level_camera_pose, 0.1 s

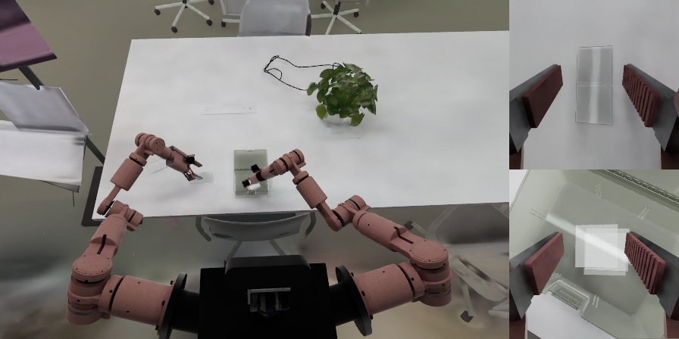R -5 1196 623, -30 91 30, 85 11 51, 57. L -236 1173 656, 47 88 10, 10 6 -99, 56. Camera 1236, 1 87 50, 100 -1 0
R499799406470591530585511551057 L441793414547588510510506401056

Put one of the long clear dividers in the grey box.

R500792406469590531587513548057 L442800414547588511512506401056
